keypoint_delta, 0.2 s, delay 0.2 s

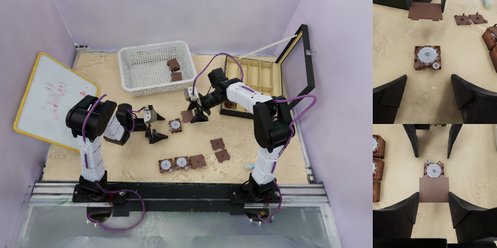R 57 878 503, -81 57 -16, -21 -3 98, 56. L -57 949 474, 96 20 17, 18 -1 -98, 86. Camera 975, 4 89 46, 100 -4 0

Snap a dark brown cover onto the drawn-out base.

R449526493484487539501489457 L521504505503500506494497513
